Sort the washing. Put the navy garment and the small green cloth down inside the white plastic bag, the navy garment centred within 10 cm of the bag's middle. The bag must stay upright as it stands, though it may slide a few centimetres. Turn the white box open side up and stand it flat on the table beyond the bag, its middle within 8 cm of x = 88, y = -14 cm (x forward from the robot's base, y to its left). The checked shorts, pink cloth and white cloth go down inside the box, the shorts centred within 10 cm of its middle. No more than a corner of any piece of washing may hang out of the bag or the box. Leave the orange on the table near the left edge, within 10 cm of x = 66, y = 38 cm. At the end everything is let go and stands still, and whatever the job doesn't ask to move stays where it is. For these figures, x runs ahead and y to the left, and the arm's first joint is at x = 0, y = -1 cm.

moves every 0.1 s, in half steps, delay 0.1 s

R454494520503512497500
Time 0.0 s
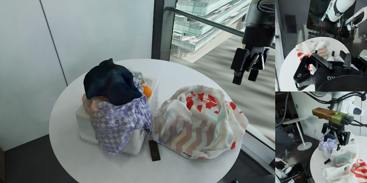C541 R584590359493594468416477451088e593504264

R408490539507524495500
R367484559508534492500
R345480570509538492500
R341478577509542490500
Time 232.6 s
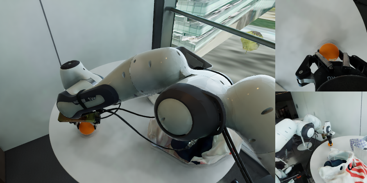C541 R443674387501600499400501503077e534567319

R502498499501500502509
R499494498
R498494496
R498492496
R498492496
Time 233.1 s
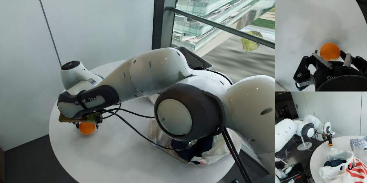C541 R444675387501600500400501504088e534567319

R498494496
R502494495
R504494494
R504494494
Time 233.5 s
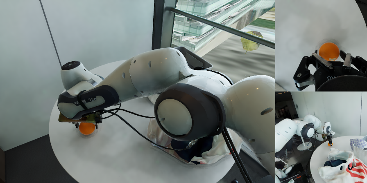C541 R443675387500600500400500503088e534567319

R503494497
R503496497
hold
hold
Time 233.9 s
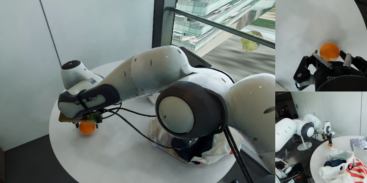C541 R444674387500600500400500503088e535566319

hold
R498476501
R496452502
R498410501
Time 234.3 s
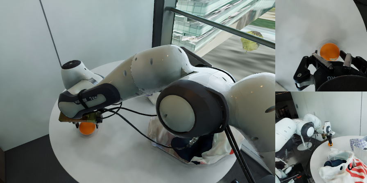C541 R444673387500600500400500503088e535564319

R502376499
R508350494
R511334489496502495500
R512330486494502496500
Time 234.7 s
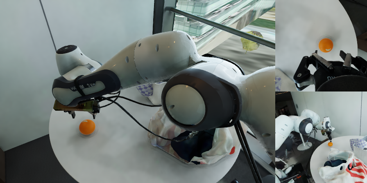C541 R442656389499600502400499503088e537557317

R509332485492500497500
R507386486492500497500
R502438490493500499500
R499484492493498499500
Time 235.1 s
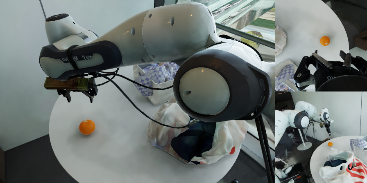C541 R444632388500600503400500504088e539547314

R498508494493498499500
R498512494494498501500
R496510495494498501500
R495506498494498501500
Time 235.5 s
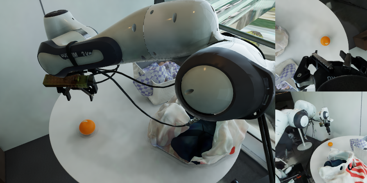C541 R444631387501600502400500505088e539547314

R496502500
R495498504
R493498505
R495498504
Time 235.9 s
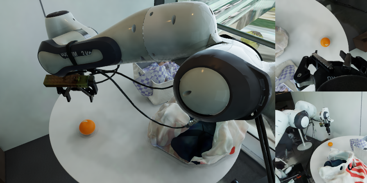C541 R444632387500600499400500504088e539548314

R496500502
hold
hold
hold
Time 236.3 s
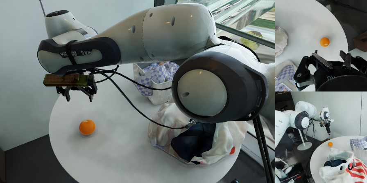C541 R443632387500600499400500504088e539549314

hold
hold
hold
hold
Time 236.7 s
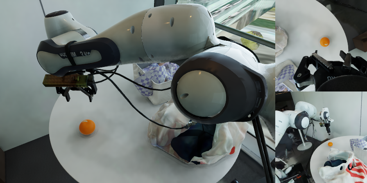C541 R443632387500600499400500503088e538549314

hold
hold
hold
hold
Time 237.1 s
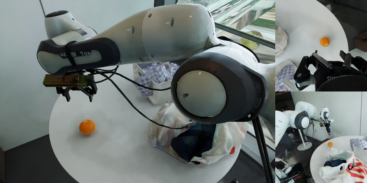C541 R443632387500600499400500504088e538549314

hold
hold
hold
hold
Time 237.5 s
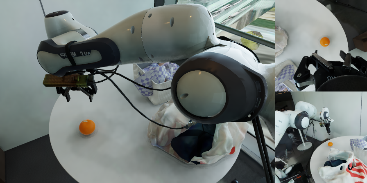C541 R443632387500600499400500504088e538549314

hold
hold
hold
hold
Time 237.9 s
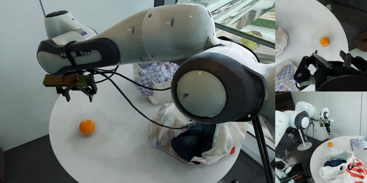C541 R443632387500600499400500504088e538549314

done
